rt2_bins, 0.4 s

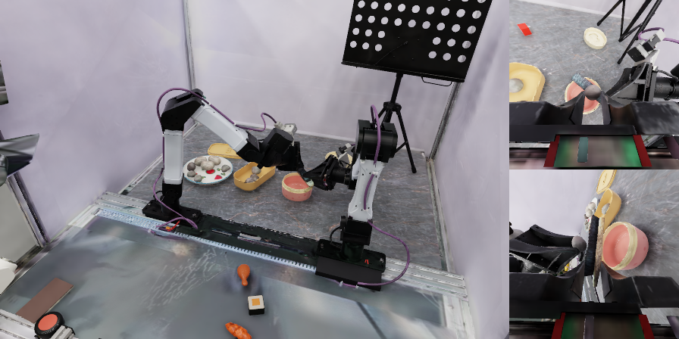R 246 -118 104, 30 94 -18, 33 -27 -90, 32. L 258 -74 138, 87 -34 -37, -24 -93 29, 32. Camera -778 -256 817, 79 26 -56, 32 -95 0

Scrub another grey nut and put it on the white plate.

0 127 128 133 130 119 133 255 141 138 128 128 128 137 255
